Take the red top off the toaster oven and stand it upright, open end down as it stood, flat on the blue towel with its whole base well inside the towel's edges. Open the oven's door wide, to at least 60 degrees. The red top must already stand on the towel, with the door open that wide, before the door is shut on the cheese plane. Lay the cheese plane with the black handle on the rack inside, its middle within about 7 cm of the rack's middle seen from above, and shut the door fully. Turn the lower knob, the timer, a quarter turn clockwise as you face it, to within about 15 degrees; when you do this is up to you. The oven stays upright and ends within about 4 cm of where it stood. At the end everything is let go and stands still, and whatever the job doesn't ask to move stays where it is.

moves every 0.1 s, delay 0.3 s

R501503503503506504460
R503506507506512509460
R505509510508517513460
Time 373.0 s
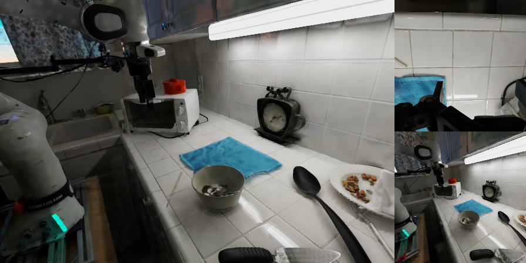C523 R454547424496600508447491584087e354465357

R507510511509520515460
R510509512510522515469
R511507513510522515479
R512506514510522515490
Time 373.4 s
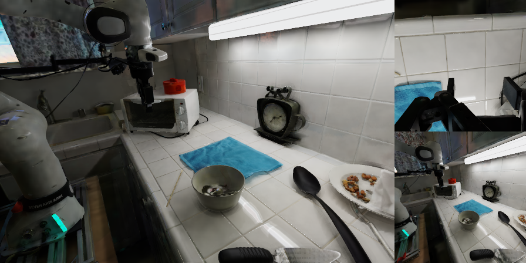C523 R453549426490599514456483588058e357464357

R512506514510522515500
R512506514510522515500
R513506514509522515500
R513506514509523515500
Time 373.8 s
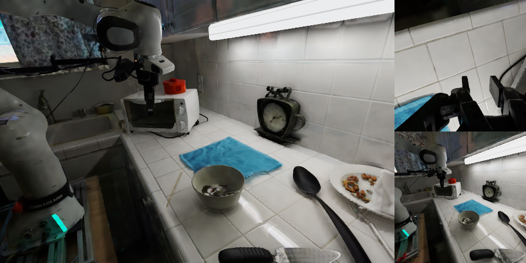C523 R454553429479594526479469593031e363462360

R513506514509523515500
R513507513510523515500
R513507513510522515500
R513509512509522515500
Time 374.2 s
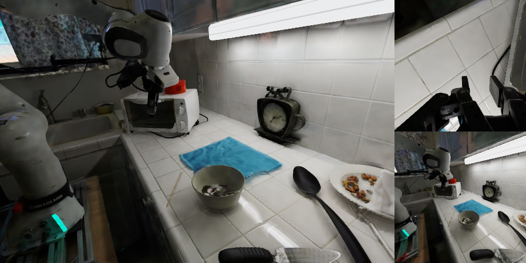C523 R456555433472587540504459591031e368461362

R512510511509523515500
R511510511509523515500
R510510511509523515500
R509510511509523515500
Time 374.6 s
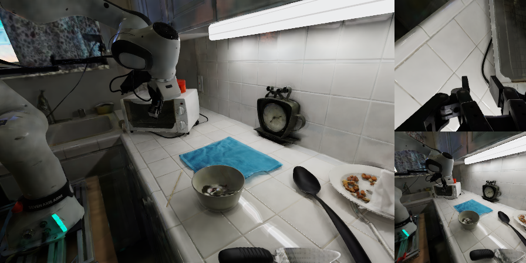C523 R458558437469578555529453583031e374460364

R509509511509523515500
R509509510509523515500
R509509510509523515500
R509510509509522516500
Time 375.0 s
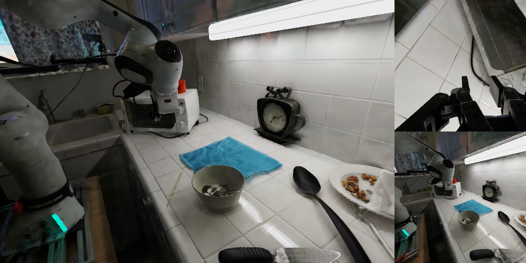C523 R460561441471567568552452570031e378460366

R509510509509522516500
R510510509509522516500
R510510509509523516500
R509510510509523516500
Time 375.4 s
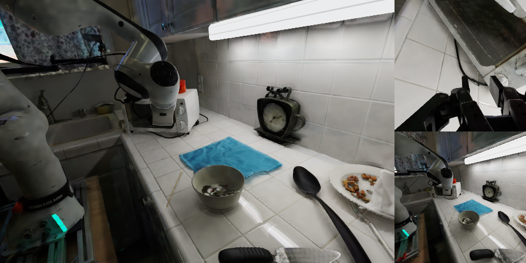C523 R462563444477556580572455552031e381460367

R509510510509522516500
R508510510509522516500
R508510510509522516500
R508510510509522516500
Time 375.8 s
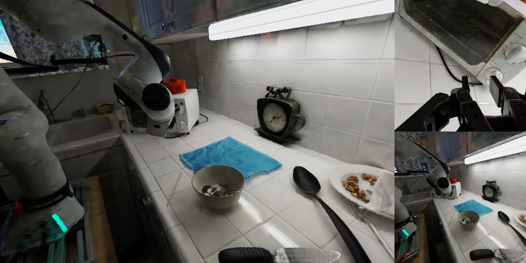C523 R464566448487544589588463531031e384460368

R508510510509521517500
R506507506506515512500
R506507505505514512500
R507505505505514511500
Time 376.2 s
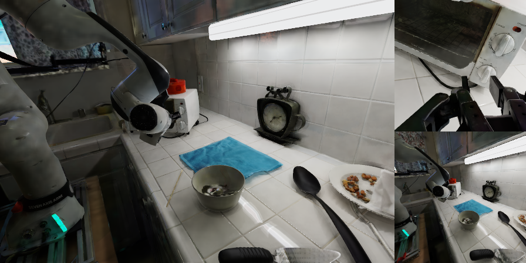C523 R467569451501534594596475508031e386460370

R506505506505514511500
R505506506505514511500
R504507507505513511500
R505507507505513511500
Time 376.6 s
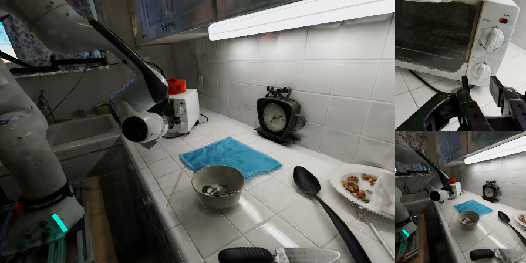C523 R468571453511528595599485493031e388460371

R503506506504510509500
R502504504502507507500
R501502503501504505500
R501500502500502503500
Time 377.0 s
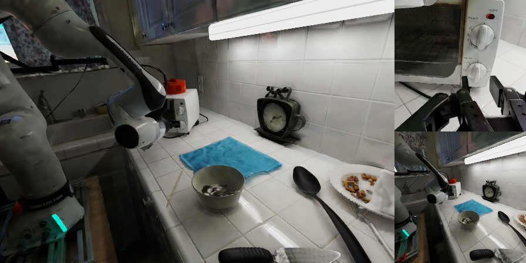C523 R470573454521524595598495480031e389460372

R501500502500502503500
R500500502500502503500
hold
hold
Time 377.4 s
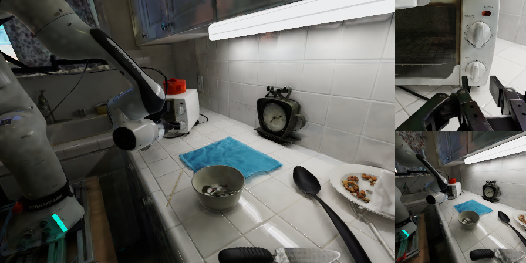C523 R470574455523524594597498477031e390460373

hold
R500498500
R501498499
R500497499
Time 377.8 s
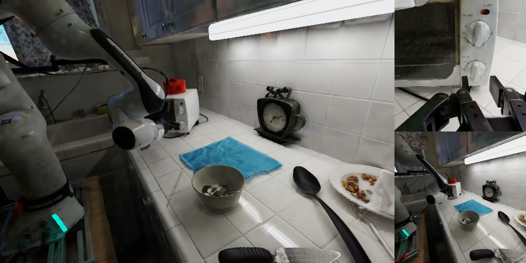C523 R470574455524524594597500476031e390460373

R500497500
R500497500
hold
hold
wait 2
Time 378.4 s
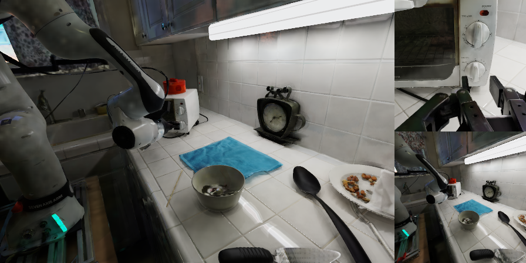C523 R470573455524524594597500475031e389460373

hold
R504510510
R509519521
R512524526
R516528531
R518528530499498498500
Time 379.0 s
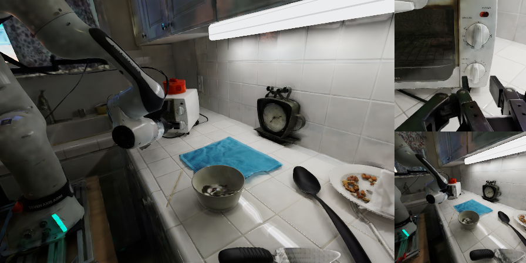C523 R470573456524524594597501475031e390460373

R518525528499498497500
R517521525500498497500
R515516521501499497500
R513513518501499497500
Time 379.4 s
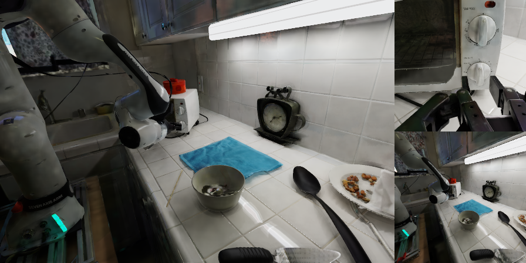C523 R472578464524525594597502474031e395462379

R511510512501499497500
R510508511501499497500
R509507511501499497500
R509507512501499497500
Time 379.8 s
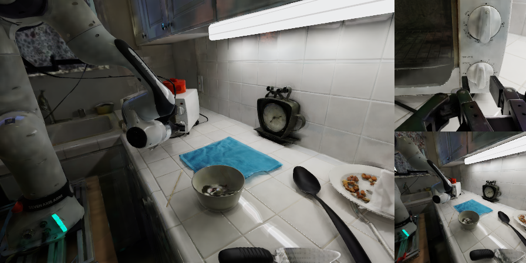C523 R474582469524526594597502475031e400463384

R509508512501499497500
R509509511501499497500
R508509509
R508508506
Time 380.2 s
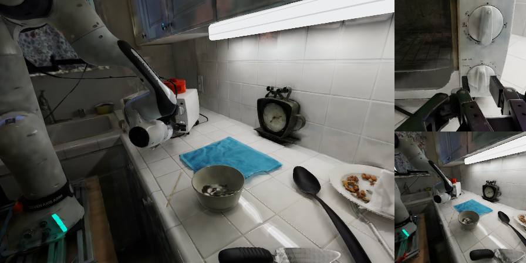C523 R475582472524526594597502475031e402464386

R507507504
R507506503
R507506503
R506506503501500497500
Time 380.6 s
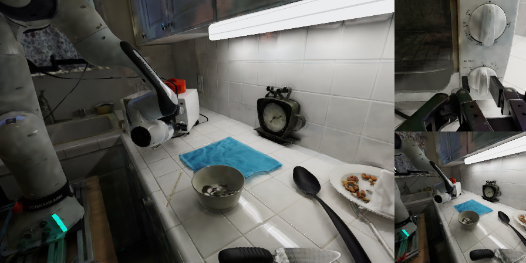C523 R475583473523526594597502475031e403465387

R506505503
R504504502
R503502500
R502500499
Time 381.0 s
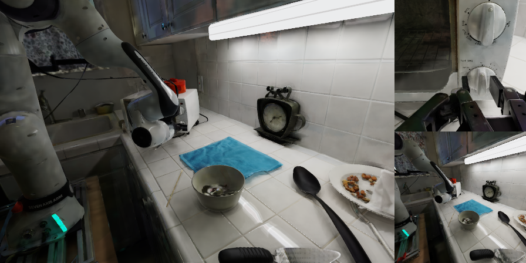C523 R476583474524525594597501475031e404465388

R501498498
R501497498
R500497497
R500498497
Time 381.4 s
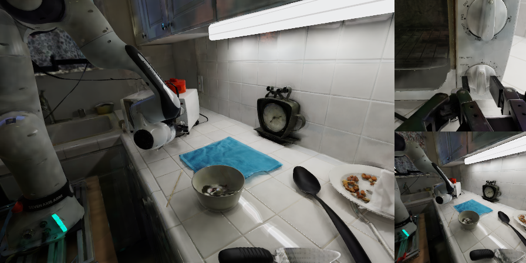C523 R476585475523525594597500476031e406466390

R500498498
R499498498
R499498499
R498498499
R498498499
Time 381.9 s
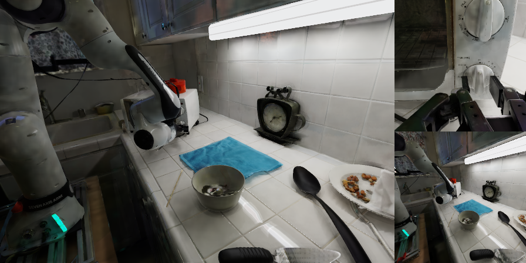C523 R477585474524524594597500475031e406466390

R498498499500499500468
R498498499500499500468
R498499499500499500472
R498499499500499501482
R498500499500500501488
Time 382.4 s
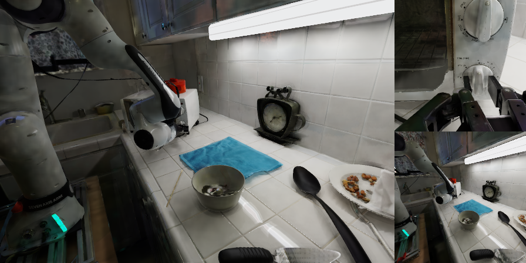C523 R477585474524524594597500475022e406466390

R498500499500500501488
R498500499500500501488
R498500499
R498500499
R498500499
R498500499
R498499499503501507490
R497498499507503514490
R497498499509504518490
R498498499511504520490
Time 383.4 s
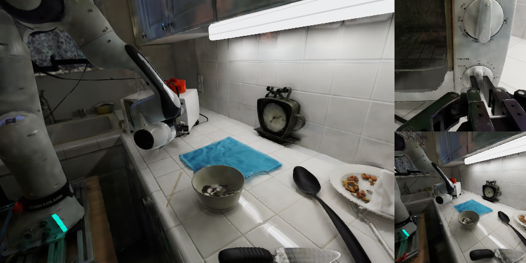C523 R477584474524524594597500475012e406466390

R499498500512504521490
R500498501513505522490
R501498502512505522490
R501498502512504522490
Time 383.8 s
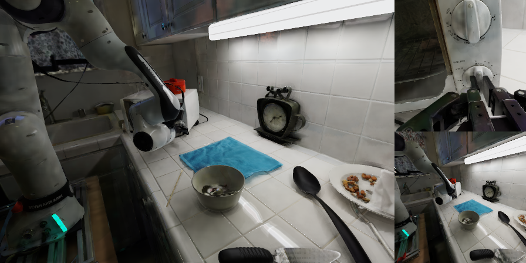C523 R476584474524522595594519472012e406466390

R501499502511504522490
R502499502510504523490
R502499502510504523490
R502499502509504523490
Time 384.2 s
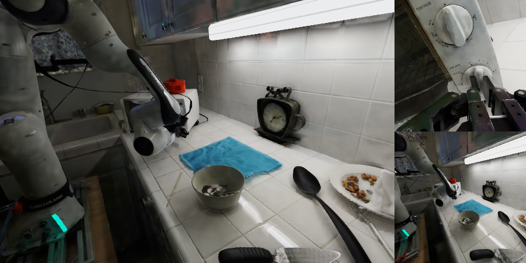C523 R476584473523518596586543471012e408467390

R502499503509504523490
R502499503509504523490
R502499503509504523490
R502499503509504523490
